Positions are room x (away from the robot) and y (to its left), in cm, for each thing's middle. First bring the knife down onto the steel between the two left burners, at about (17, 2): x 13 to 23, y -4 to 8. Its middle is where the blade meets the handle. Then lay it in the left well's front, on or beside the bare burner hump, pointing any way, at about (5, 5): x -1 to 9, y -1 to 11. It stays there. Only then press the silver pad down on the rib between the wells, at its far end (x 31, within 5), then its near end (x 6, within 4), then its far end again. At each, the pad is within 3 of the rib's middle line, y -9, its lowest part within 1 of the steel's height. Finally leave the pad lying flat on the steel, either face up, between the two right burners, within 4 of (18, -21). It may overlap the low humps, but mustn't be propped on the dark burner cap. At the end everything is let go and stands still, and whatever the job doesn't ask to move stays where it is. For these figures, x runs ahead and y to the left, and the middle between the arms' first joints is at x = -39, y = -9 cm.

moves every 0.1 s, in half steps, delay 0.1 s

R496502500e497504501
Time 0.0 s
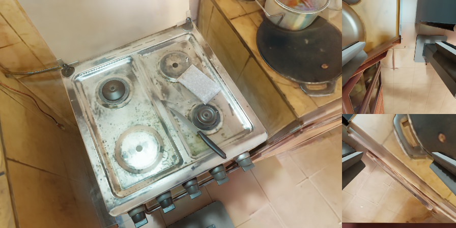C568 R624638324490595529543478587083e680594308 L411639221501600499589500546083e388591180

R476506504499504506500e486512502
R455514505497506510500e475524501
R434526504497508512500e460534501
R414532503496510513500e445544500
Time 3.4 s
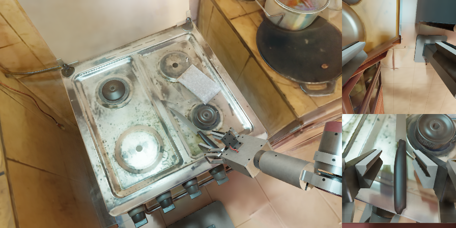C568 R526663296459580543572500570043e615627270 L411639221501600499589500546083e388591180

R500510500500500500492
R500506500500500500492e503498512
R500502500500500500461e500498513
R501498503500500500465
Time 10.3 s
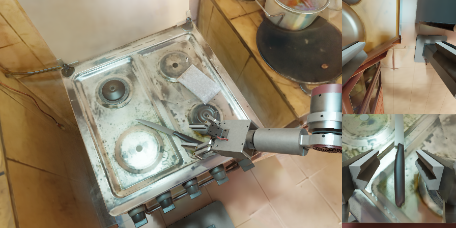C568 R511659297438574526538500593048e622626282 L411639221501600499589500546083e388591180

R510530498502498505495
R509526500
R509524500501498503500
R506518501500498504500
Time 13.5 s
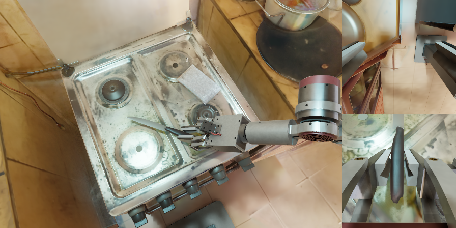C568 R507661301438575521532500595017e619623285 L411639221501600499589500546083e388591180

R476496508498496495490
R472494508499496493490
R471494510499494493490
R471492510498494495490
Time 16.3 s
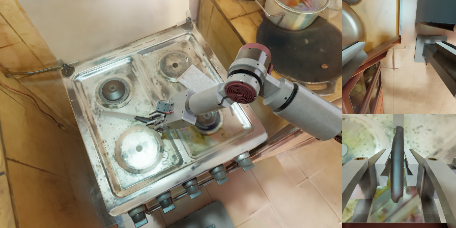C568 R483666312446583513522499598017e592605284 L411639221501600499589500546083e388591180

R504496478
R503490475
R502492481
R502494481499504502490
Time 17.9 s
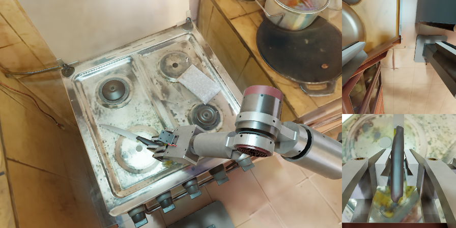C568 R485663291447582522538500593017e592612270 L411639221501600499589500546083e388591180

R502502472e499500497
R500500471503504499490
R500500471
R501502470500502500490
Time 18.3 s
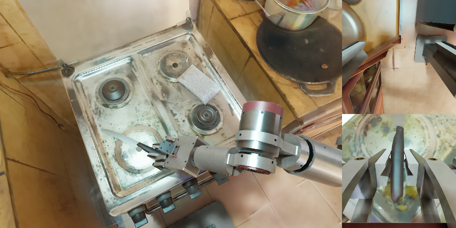C568 R486663286448582524541499591017e592613268 L411639221501600499589500546083e388591180

R503506475500504500490
R502510477500504500490e498500499
R501510480e497498505
R500506491
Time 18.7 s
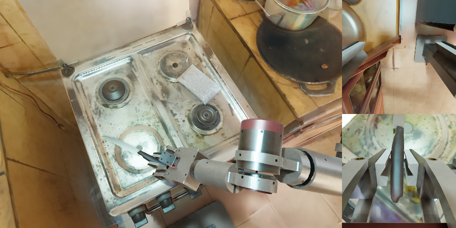C568 R486665280449582524543500590017e592613266 L411639221501600499589500546083e388591180

R501506494500502500490
R500504496500502500527
R501502498500500500527
R500500500500500500522
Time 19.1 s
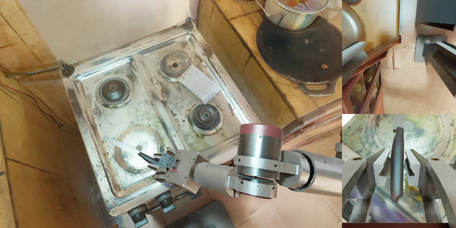C568 R487665280449582525545500590037e592613266 L411639221501600499589500546083e388591180

R500500500500500500505
hold
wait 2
R500488500
R500476500
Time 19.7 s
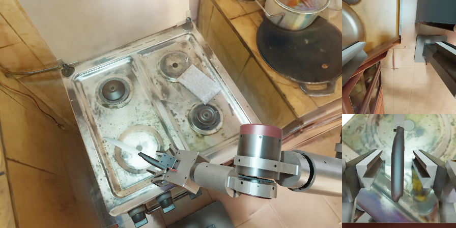C568 R487665280449582525545500590042e591613266 L411639221501600499589500546083e388591180

R500472500
R498470499e490484517
R498470499e489484519
R498468504
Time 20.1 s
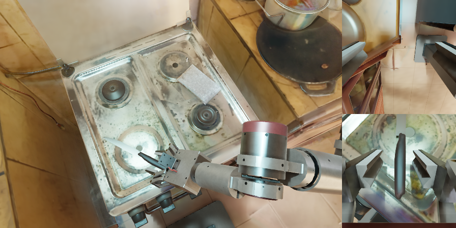C568 R486659279449582525544500590042e590611267 L411639221501600499589500546083e388591180

R498480504
R499492502
hold
hold
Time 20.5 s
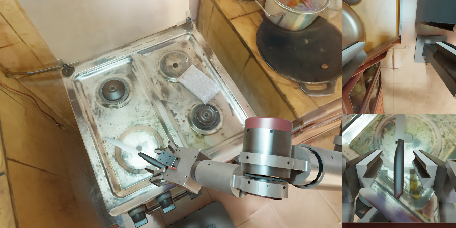C568 R486656280449582525544500590042e589610269 L411639221501600499589500546083e388591180

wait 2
R502502505e501500503
R512512521497496496500e508504515
R523524544494492495500e520508532
R534532567489492495500e535514548
R546534589488490497500e547518558
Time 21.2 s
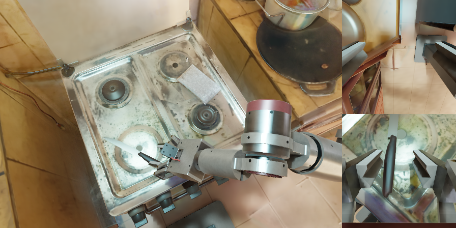C568 R490660287450584519539502592042e594611275 L411639221501600499589500546083e388591180

R555530606489488499500e560518564
R564522620492490503500e570518567
R571508630494490508500e579516567
R576496637497490512500e585512563
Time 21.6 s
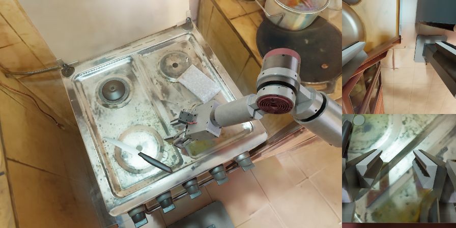C568 R502664309447584508527508596042e606614287 L411639221501600499589500546083e388591180

R580482638502494514500e588508558
R580472634506496516500e585504550
R577466621508496515500e579500543
R568466604509498513500e568496533
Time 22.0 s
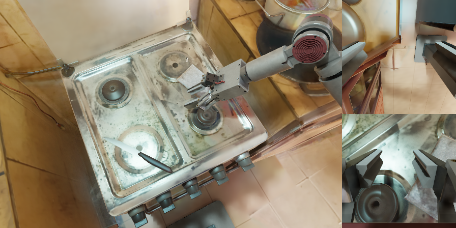C568 R516658334437577507520507598042e622615297 L411639221501600499589500546083e388591180

R555470580509498509500e553496523
R535482548506500505500e532498513
R515492519e516500503
R505500504
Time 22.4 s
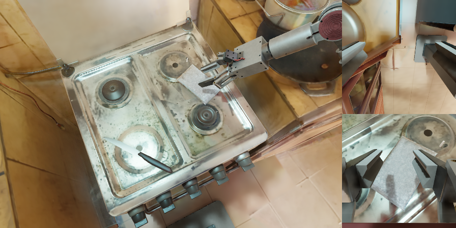C568 R524654345433574510519504598042e629614301 L411639221501600499589500546083e388591180

hold
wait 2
R500512500
R503524499500498500500
R503530499500496500500
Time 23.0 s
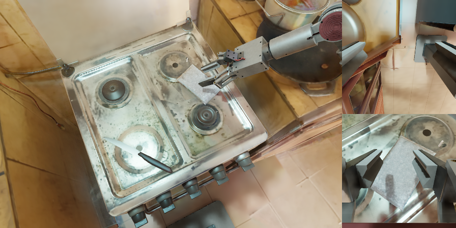C568 R524656346433574510518503598042e630615301 L411639221501600499589500546083e388591180

R501530498
R501530498499496502500
R501530498
R503530499
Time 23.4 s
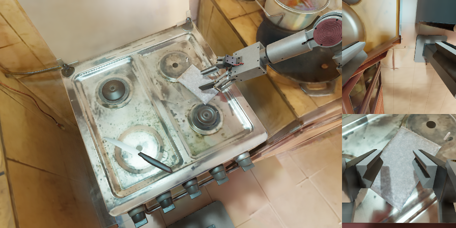C568 R525662346432573509516503599042e631616299 L411639221501600499589500546083e388591180

R501518498
R501518498
R500524500
R489518504498498499500
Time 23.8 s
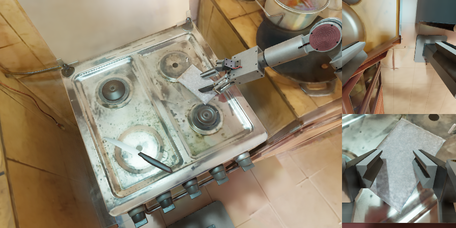C568 R524665346432573508516503599042e631617299 L411639221501600499589500546083e388591180

R479508507496498500500
R478500509
R479500499498508499500
R476502491498514499500
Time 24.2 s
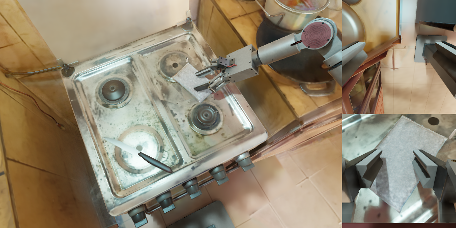C568 R520666348432572509518505598042e628616299 L411639221501600499589500546083e388591180

R473504487500514500500
R481504489500510500500
R481504489500510500500
R477504489499514502500
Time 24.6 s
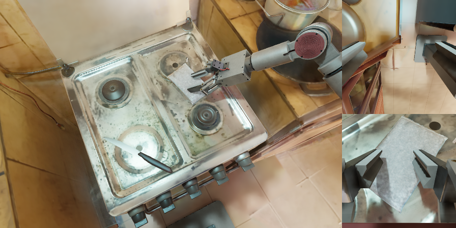C568 R515666346432572515527505596043e625618296 L411639221501600499589500546083e388591180

R474504485499516502500
R481504489500510500500
R481504489500510500500
R477504489498514499500
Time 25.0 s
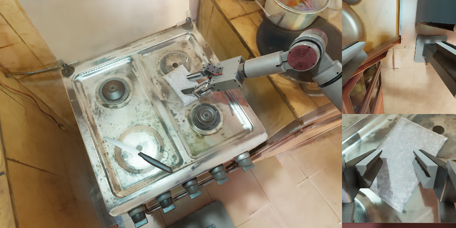C568 R511665345433571522537506593043e622619292 L411639221501600499589500546083e388591180

R474504485500514500500
R481502489500510500500
R480504490500508500500
R475502497499512502500
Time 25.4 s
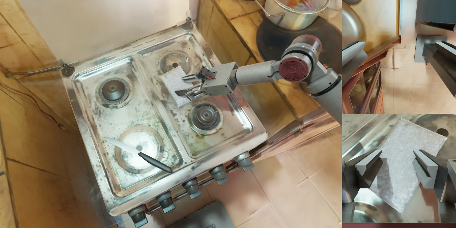C568 R506665344435571528545506589043e618620289 L411639221501600499589500546083e388591180

R470502497500512500500
R480500495500508500500
R480500495500508500500
R476502499500510500500
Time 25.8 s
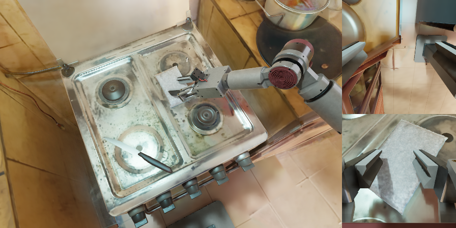C568 R502665344437570533552507585043e613619287 L411639221501600499589500546083e388591180

R470500497500512500500
R479500497500508500500
R479500499
R474500503502500501500
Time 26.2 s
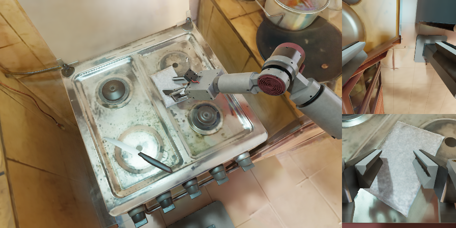C568 R497665344439570537556506583043e608617285 L411639221501600499589500546083e388591180

R471500504
R471500504503500499500
R473500505
R473498505503500499500
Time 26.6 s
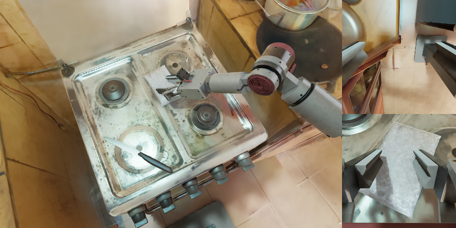C568 R491665345439569538556505583043e604614286 L411639221501600499589500546083e388591180

R478498505
R479500503
R481500502502500501500
R484500506
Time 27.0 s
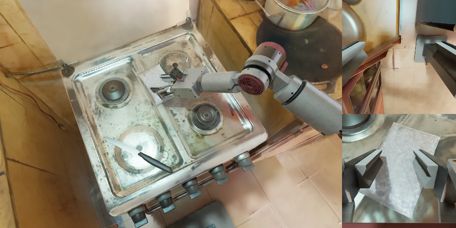C568 R487665346439569539556504583043e600611286 L411639221501600499589500546083e388591180

R488500507503500499500
R489500508
R490500506
R492500507
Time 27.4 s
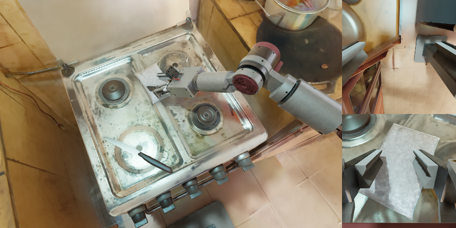C568 R484665348439569540556503582043e598608286 L411639221501600499589500546083e388591180

R493500505503500499500e488494492
R493500505e487494489
R493502501
R495502502
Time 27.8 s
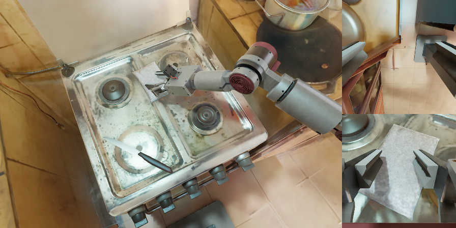C568 R483665349439568540557502582043e596607286 L411639221501600499589500546083e388591180

R495500502
R496500503
R496502503
R496502503
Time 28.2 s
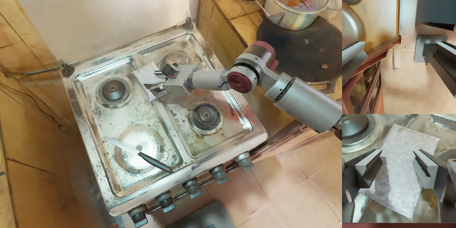C568 R482665350439568540557502582043e595605286 L411639221501600499589500546083e388591180

R496500503503500499500
R496500503
R496502503
R496502503
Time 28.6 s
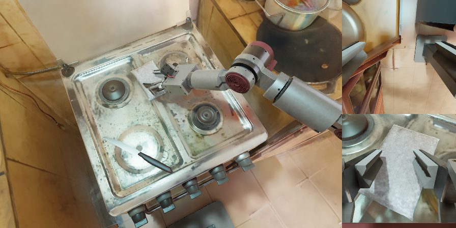C568 R481665351439568541557500582043e594604286 L411639221501600499589500546083e388591180

R496500503
R496500503
R496500503
R495500502
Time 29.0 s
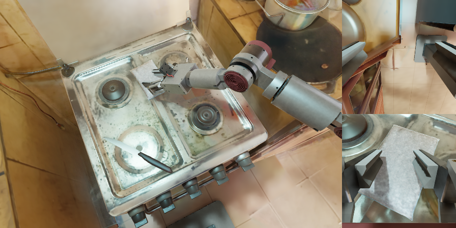C568 R480665351439568541557500582043e593603286 L411639221501600499589500546083e388591180

R497502501
Re498502490
Re498504490
R502502496
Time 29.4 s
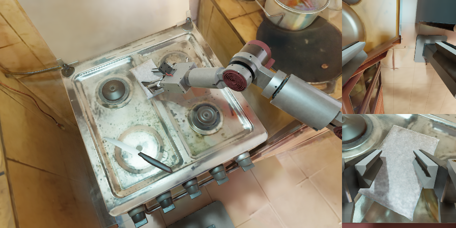C568 R480665352439568541557500582043e592602286 L411639221501600499589500546083e388591180

hold
hold
hold
hold
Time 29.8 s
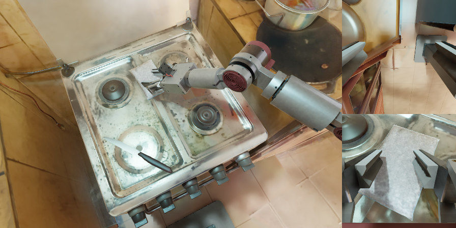C568 R480665351439568541557500582043e592602286 L411639221501600499589500546083e388591180

hold
hold
hold
R503502488
R509502478
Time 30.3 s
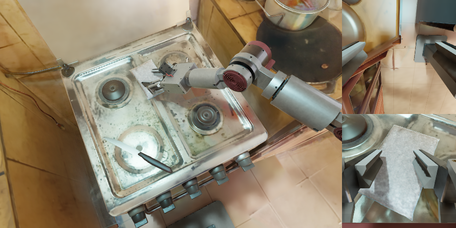C568 R480665351439568541557500582043e593604285 L411639221501600499589500546083e388591180

R511502472
R514504471
R512504470
R512506470
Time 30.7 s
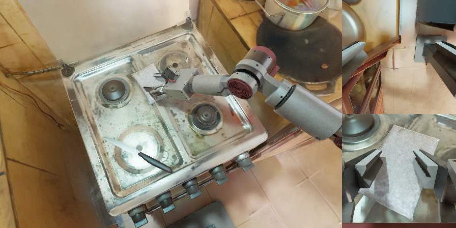C568 R483664345439568542557500582043e595609282 L411639221501600499589500546083e388591180

R509504476
R509504476
R510502474
R512502470
